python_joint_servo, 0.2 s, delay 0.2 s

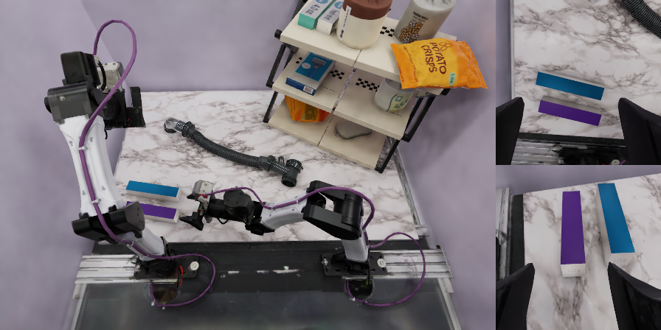R joints 72 115 58 52 -6 -1, 156 229 134, 21 97 -8, 98 -21 0, 71. L joints 14 92 124 -84 7 7, 321 370 349, 61 4 -79, 8 -100 0, 85. Camera -156 39 940, 50 0 -87, -1 -100 0
right.servo_j([1.250, 1.998, 1.010, 0.912, -0.108, -0.025])
right.gripper.move(0.071)
left.servo_j([0.250, 1.605, 2.163, -1.464, 0.122, 0.127])
left.gripper.move(0.085)

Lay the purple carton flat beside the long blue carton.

right.servo_j([1.260, 1.844, 0.986, 0.635, -0.046, -0.023])
right.gripper.move(0.070)
